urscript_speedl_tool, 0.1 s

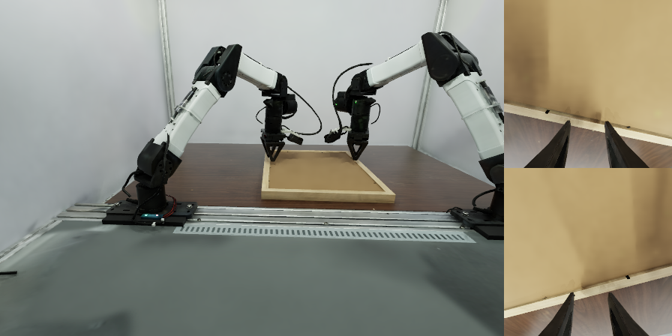R 367 251 913, 2 100 5, 36 -5 93, 44. L 69 257 919, -3 100 2, 18 3 -98, 47. Camera 303, 0 31 95, 100 0 0

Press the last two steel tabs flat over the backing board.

speedl(in_tool([0.022, 0.055, 0.006, -0.04, 0.03, 0.18]), a=5) # right
rq_move(138) # right
speedl(in_tool([0.024, -0.047, 0.004, 0.03, 0.03, -0.14]), a=5) # left
rq_move(128) # left
